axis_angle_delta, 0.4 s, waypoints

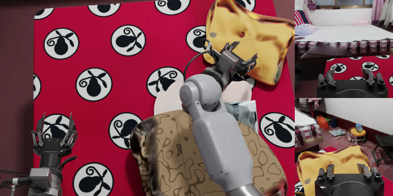R 672 -390 145, 61 -60 -51, -70 -71 -1, 57. L 489 155 223, 94 -9 -32, -9 -100 0, 67. Camera 101 -44 1356, 34 -3 -94, -9 -100 0

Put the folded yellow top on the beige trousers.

right position: 6.9 -2.3 -5.5; rotation: 0.61 0.69 -0.39 4.1; gripper: 5.7
left position: 0.0 0.0 0.0; rotation: 0.96 0.23 -0.12 0.1; gripper: 6.7
